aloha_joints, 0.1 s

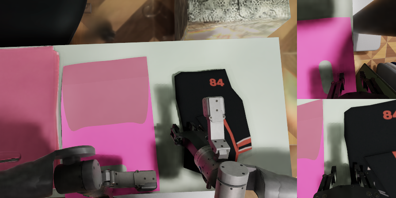R joints 33 47 -87 -129 92 -2 -66, 295 -37 47, 55 28 -79, 11 -96 -26, 40. L joints -65 61 110 -137 -53 63 -7, 134 144 23, -14 -18 -97, -98 -10 16, 35. Camera 166 52 985, 21 0 -98, 1 -100 0
[-1.132, 1.072, 1.915, -2.390, -0.922, 1.105, -0.117, 0.48, 0.577, 0.812, -1.525, -2.243, 1.612, -0.034, -1.154, 0.55]

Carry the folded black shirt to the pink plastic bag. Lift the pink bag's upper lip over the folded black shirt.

[-1.187, 1.060, 1.984, -2.390, -0.948, 1.080, -0.083, 0.44, 0.571, 0.812, -1.528, -2.235, 1.609, -0.038, -1.147, 0.51]
